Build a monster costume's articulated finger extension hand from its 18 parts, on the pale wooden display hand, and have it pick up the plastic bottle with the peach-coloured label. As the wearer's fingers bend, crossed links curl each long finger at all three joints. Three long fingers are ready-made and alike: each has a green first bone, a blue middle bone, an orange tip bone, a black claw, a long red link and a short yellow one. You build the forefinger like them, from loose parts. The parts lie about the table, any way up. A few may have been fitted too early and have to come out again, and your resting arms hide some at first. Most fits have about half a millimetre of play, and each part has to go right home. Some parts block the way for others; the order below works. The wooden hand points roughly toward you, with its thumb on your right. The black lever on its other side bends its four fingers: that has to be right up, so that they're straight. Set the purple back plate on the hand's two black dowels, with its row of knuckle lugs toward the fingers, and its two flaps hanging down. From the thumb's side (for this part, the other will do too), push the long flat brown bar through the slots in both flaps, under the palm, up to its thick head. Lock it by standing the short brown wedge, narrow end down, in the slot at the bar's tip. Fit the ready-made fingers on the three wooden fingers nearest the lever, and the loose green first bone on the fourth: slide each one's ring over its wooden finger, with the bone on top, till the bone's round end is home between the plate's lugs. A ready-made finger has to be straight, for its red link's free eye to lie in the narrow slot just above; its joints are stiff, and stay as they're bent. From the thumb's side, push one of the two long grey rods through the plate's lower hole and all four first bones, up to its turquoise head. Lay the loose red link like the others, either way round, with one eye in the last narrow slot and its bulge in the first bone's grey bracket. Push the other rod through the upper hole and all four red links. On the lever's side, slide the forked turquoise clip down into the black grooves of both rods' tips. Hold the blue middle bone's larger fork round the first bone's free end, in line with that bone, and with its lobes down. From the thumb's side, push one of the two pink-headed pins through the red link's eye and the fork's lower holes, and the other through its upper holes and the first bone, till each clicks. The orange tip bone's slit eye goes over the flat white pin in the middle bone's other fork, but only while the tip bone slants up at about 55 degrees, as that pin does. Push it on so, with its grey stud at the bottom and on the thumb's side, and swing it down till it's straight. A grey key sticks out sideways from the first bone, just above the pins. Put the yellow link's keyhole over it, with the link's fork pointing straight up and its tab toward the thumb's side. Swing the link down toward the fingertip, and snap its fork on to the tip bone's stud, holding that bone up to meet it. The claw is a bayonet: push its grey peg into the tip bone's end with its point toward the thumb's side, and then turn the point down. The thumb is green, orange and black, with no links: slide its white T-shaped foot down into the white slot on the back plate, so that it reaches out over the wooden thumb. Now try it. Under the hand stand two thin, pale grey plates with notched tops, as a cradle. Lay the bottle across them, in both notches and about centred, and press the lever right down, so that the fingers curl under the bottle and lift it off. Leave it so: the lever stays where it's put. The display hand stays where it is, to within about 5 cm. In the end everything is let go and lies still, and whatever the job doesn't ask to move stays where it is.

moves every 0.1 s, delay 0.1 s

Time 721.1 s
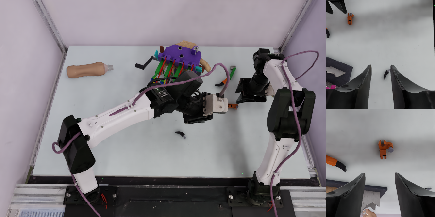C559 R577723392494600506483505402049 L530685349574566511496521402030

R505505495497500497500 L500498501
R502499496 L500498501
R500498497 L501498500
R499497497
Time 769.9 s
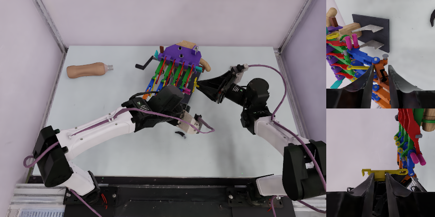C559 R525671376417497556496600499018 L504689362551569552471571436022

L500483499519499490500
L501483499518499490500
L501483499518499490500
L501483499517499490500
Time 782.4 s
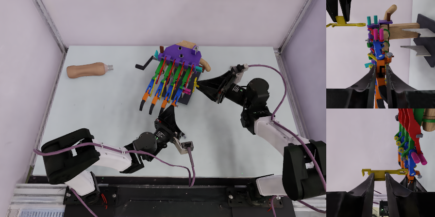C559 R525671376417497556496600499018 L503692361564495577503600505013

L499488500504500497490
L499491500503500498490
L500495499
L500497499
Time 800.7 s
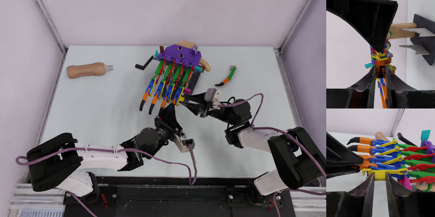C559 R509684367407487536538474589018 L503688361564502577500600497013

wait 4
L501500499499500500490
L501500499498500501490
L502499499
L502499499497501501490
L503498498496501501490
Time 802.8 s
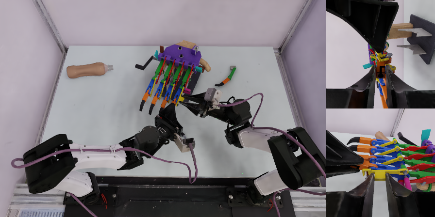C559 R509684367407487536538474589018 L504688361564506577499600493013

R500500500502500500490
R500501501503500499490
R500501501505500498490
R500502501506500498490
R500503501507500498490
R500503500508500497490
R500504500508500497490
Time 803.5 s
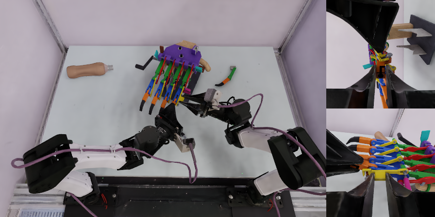C559 R509684367407487536538472588018 L504688360564506576499600493013

R500505500509499497490
R500505500507499497490
R500505500506499498490
R500504500504499498490
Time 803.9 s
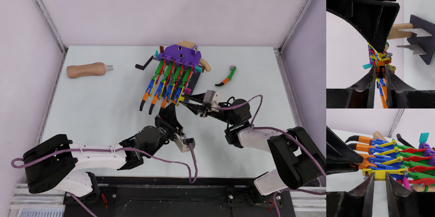C559 R509684367407488535537467587018 L504688360564506576499600493013

R500504500504499499490
R500504500504499499490
R500504500503499499490
R500503499
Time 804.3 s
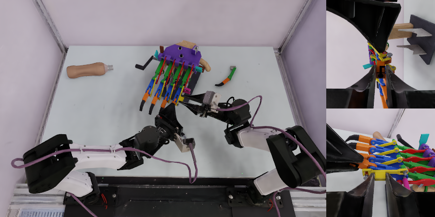C559 R509684367407487534537465586018 L504688361564506577499600493013

R500503499
R500502498
R500502498
R500502498
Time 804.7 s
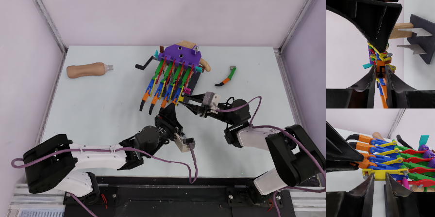C559 R509685367407487534536463586018 L504688361564506577499600493013

R500502498
R500502499
R501502498
R500502498
R500502498
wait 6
R500501500501500500490
R500501501503501499490
R500502501505501498490
R500502502506500498490
R501502502506500497490
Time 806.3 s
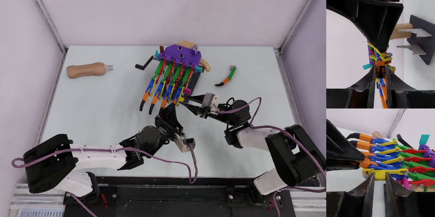C559 R509685367407488534536461585018 L504688360564506576499600493013

R501503502506500497490
R500504502506500497490
R500504502507500497490
R500504502505500497490
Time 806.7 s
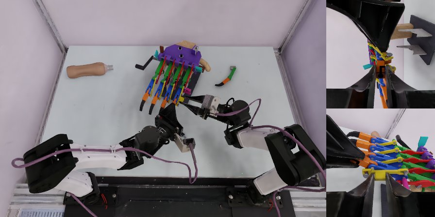C559 R509685367407488533535456583018 L504688361564506576499600493013

R500503501504500498490
R500503501
R500502501
R499502501
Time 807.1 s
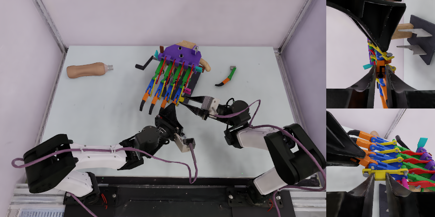C559 R509686367406488533535454581017 L504688361564506576499600493013

R500502501
hold
hold
hold
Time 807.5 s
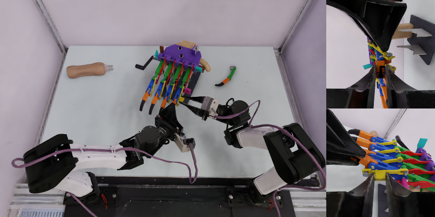C559 R509686367406488532534452581017 L504688361564506576499600493013

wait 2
R500501501500500499490
R500502501502500499490
R500503501503500498490
R500503502504500498490
R500502501503500498490
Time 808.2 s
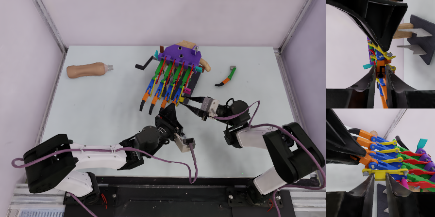C559 R509686367406488532534450580018 L504688361564506577499600493013

R500502501
hold
hold
hold
hold
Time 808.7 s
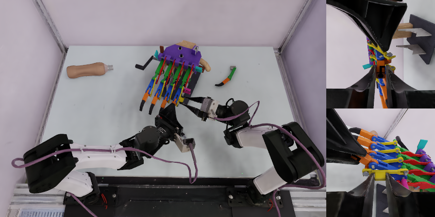C559 R509686367406488531533449579017 L504688361564506577499600493013

hold
hold
hold
R500500500
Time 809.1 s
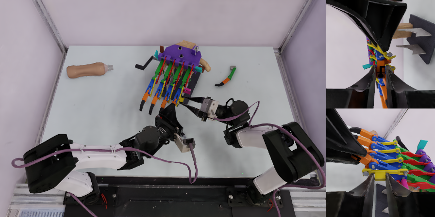C559 R509687367406488531533448579017 L504688361564507577498600493013

R500500500499500500520
R500500500499500501520
R500500500499500501519
hold
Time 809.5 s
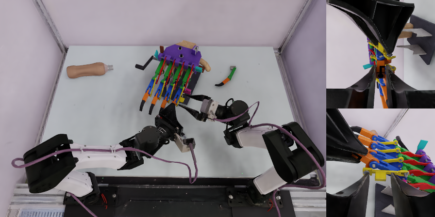C559 R509687367406489531532447578035 L504688361564506576499600493013

hold
R500498500
R500498500
R500498500
R500497500
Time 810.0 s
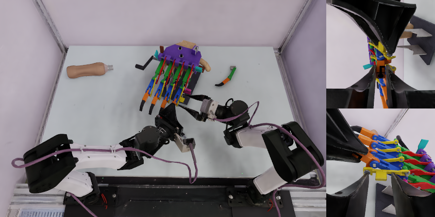C559 R509687367406489531532447579036 L504688361564506576499600493013

R500497500
hold
L499500500500499500520
L499500500500499500520
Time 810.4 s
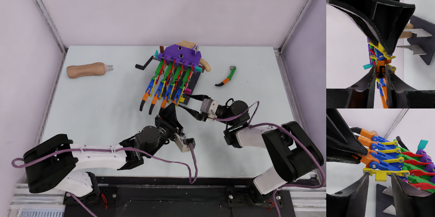C559 R509687367406488531532448579036 L504688361564506576499600493014

L499500500500499500518
hold
hold
hold
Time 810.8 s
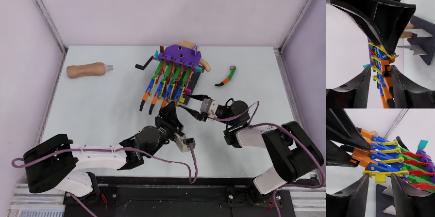C559 R509687367406488531533448579036 L504688361564506576499600493032

hold
hold
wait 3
R513502497
R525504493
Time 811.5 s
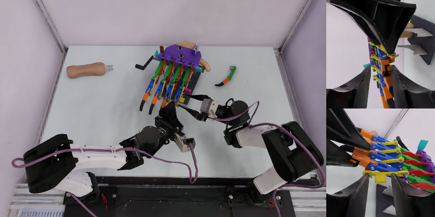C559 R509687367406488531533448579036 L504688361564506577499600493032

R535502489498501500500
R536496484498500500500
R527480492491501501500
R521474504483503501500
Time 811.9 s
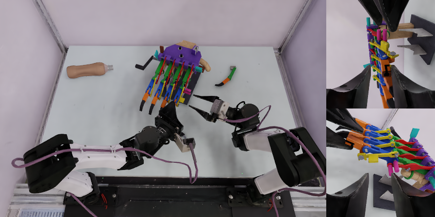C559 R520687367408488537538449577036 L504688361564506577499600493032

R518473508474505501495
R519472511469508501495
R521482505462511501494 L492500490
R522491501456514502500 L484499480
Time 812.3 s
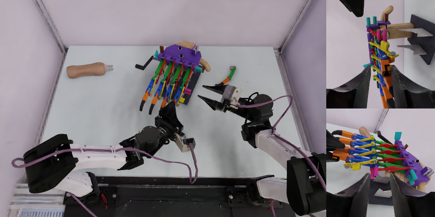C559 R526673369411490544544460580032 L504688360564505577500600493032

R522508499449518503500 L480495470
R521520499445522504500 L478494466499499503500
R520535498443525503500 L500507482493500512500
R519544497444528502500 L520523499488501522500
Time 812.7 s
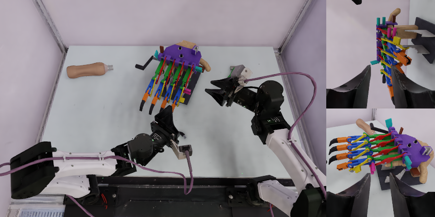C559 R532668371420507559559493581030 L501681351566501575504600496032

R519550494447530500500 L539544515480502533500
R516552490449531498500 L548557522475503539500
R518555489452532494500 L541572521470504543500
R520557488454534491500 L530581517466504544500
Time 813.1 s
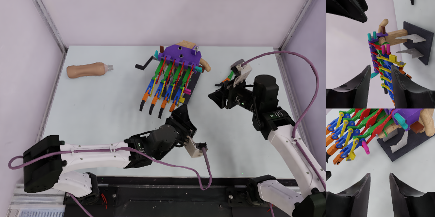C559 R537679371438538569578528555030 L516684355564525572481597483032

R526555483459536486500 L513586509462503544500
R530551479462537482500 L501586503459501544500
R534540475468536478500 L485584496457498543500
R536531475473534475500 L472581489456496543500
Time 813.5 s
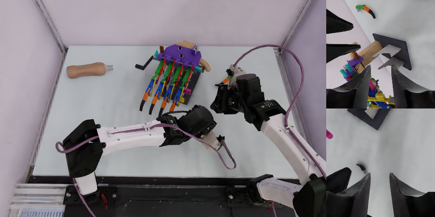C559 R543696368467571562594531515030 L528700362550565557449575459032

R536522475480529475500 L458574481456494542500
R528512481487520482500 L457555478466494532500
R520505487493513488500 L460536478476496523500
R512499493497507494500 L465520480485497515500
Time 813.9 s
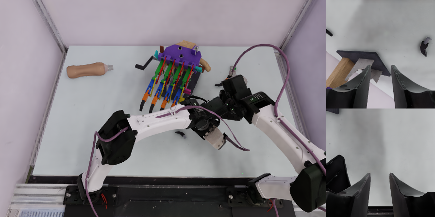C559 R551703362497586551598512486030 L526717362524591534433541438032

R505497497499503497500 L476511486490498509500
R501497498 L483508491493498506500
R500496498 L486507494494498505500
R499497499 L488506495495499504500
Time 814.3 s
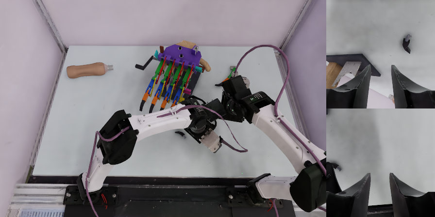C559 R553704361502587550598508482030 L522719358517595527431531435032

R499498499 L491504498497499503500
L494503499
L497502500
L499502500
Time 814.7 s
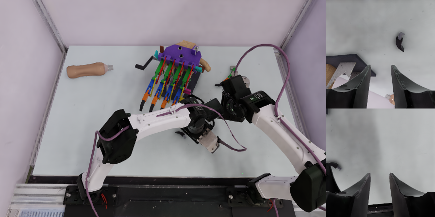C559 R553703361502587550598508482030 L519720358514596524431527433032

hold
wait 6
R502501499499502498500 L496506498496499504500
R502501499499502498500 L497505498496499504500
R502501499 L498504499496499503500
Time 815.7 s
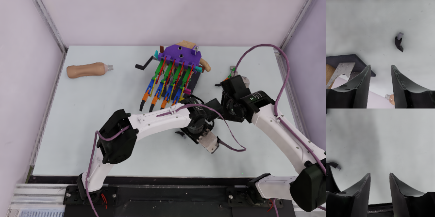C559 R553703361503587549598507482030 L518721357513596524431526432032

R502500499 L500502499498499502500
R502499499 L502498500
R502499500 L503497500
L503497500
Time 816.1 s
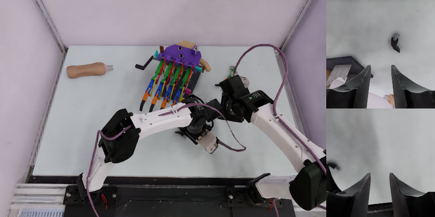C559 R553703360505587548598506480030 L517722357510597522431522432032

L503498500
hold
hold
hold
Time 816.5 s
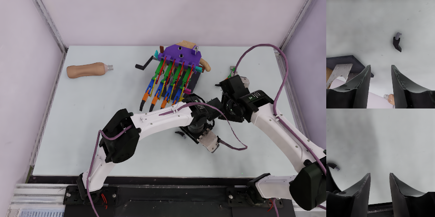C559 R554703360505587548598505480030 L518721358510597522431523431032

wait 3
R512500504 L499505499497500501500
R525500507 L496511498495499503500
R534500510 L494515497494498504500
R533500509 L492515497494497505500
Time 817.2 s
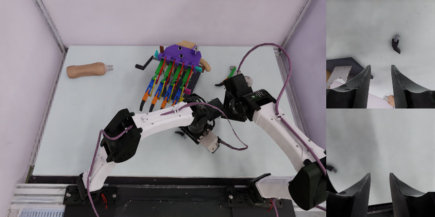C559 R558703362507588548597505477030 L518723357509598519431520431032

R524500507501494501500 L491511498494497504500
R516500505501493501500 L493508499495497503495
R512500504501493501500 L493507499495497503495
R509501503501493501500 L493507499496498503500
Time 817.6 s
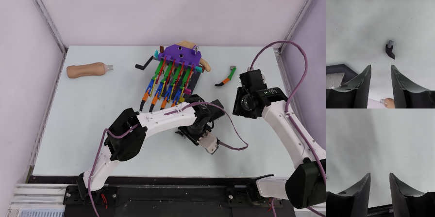C559 R568703364509588547597504475030 L517727356504599514432513428030

R507501503502494501500 L493507499496498503500
R504500503502495502500 L493505499497498502500
R500501502502495502500 L493505499496498502500
R498501501502496502500 L493506500496498502500
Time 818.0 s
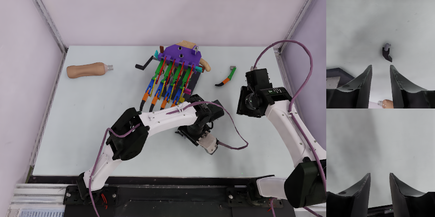C559 R571703365508588547597503477030 L516729356502599511432510427028

R497501501502496502500 L493508499495498503500
R497501501502496502500 L493508499496498503500
R497501501502496502500 L494505499497498503500
R498501500501497501500 L495502499498499502500
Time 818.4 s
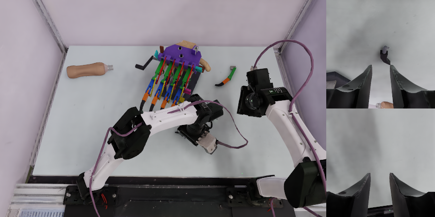C559 R571703365507588547598504479030 L515732355500600508433506426028

R499502499 L496499500
R500503498 L496499500
R500503498 L496499500
R500502499 L496500500
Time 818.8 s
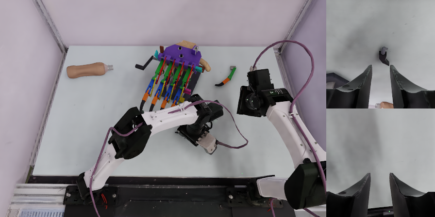C559 R571703365505587548598505481030 L515732355499600507434505425028

L496500500
L497500500
hold
hold
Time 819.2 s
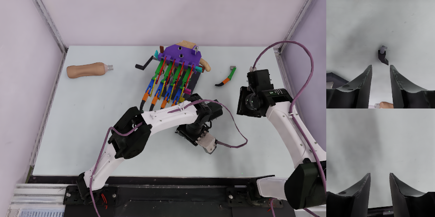C559 R571703365505588548598505481030 L514732355499600507434504425028

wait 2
L499505499
L499510499
L499510499
L501512500
L503512502
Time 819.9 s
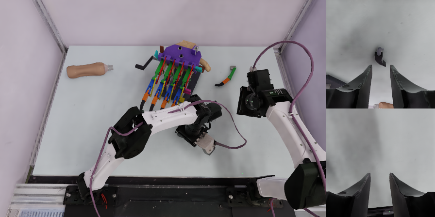C559 R571703365505588548598505481030 L513733355497600506434502425028

L504513502
L504512502
L504513502
L503515502
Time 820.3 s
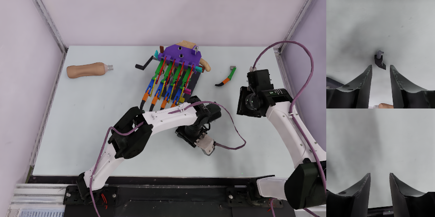C559 R571703365505588548598505481030 L513735355497600506434503425028

L502514501
L502512501
L503509502
L503508502
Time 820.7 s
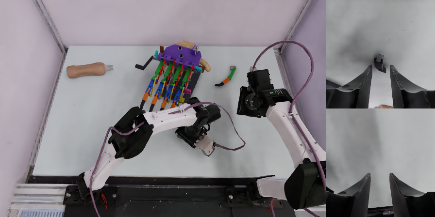C559 R571703365505588548598505481030 L513737355498600506434503425028

L503508501
L502508501
L501505500
L501502500
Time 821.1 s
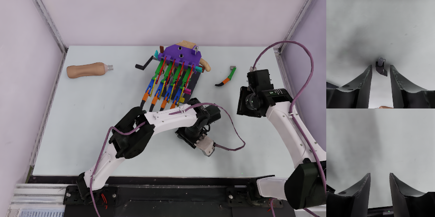C559 R571703365505588548598505481030 L513738355498600506434504425028

hold
hold
hold
L500500500
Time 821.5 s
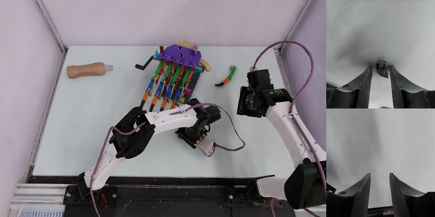C559 R571703365505588548598505481030 L514739355498600507434504425028

L500502500
hold
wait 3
L500501500500500500472
L500501500500500500472
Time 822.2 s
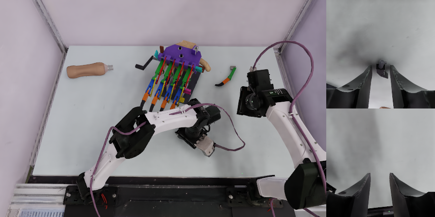C559 R571703365505588548598505481030 L514739355498600507434504425022

L500501500500500500483
L500501500500500500488
L500500500500500500488
L500501500500500500488
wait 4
L500492498499497500490
L500484496499494500490
L501484492499482499490
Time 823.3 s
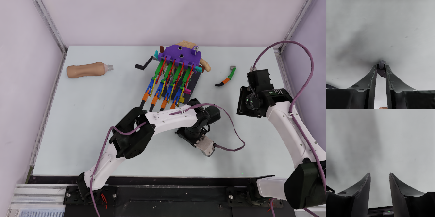C559 R571703365505588548598505481030 L513739355498600506434503425012

L502483488499471499490
L502485483499458499490
L501488478499450500490
L500490475498445500490
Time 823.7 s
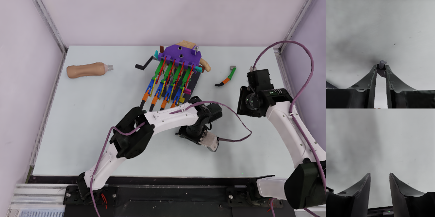C559 R571703365505588548598505481030 L514736353499600506456505410012

L500490472498442500490
L502490472498441500490
L504489472498440500490
L506491475499440500490
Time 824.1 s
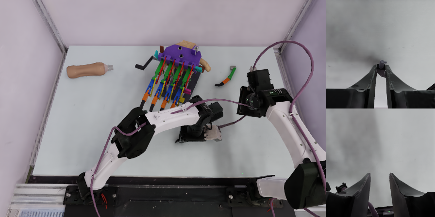C559 R571703365505588548598505481030 L513736347496600503507503400012

L507493477499440500490
L507494479499439499490
L506495481499439499490
L505495481499440499490
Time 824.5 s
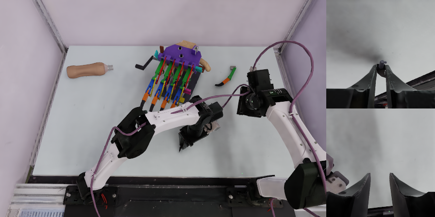C559 R571703365505588548598505481030 L514737341494600499558503418012

L508490485501441498490
L512486491503447496490
L512488493503453495490
L511494498504467495490
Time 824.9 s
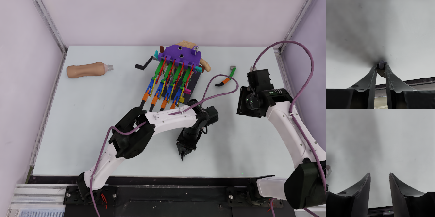C559 R571703365505588548598505481030 L514739335491599494590505457012

L510500502504479495490
L510500504504488496490
L509499504503493496490
L509499504503496496490
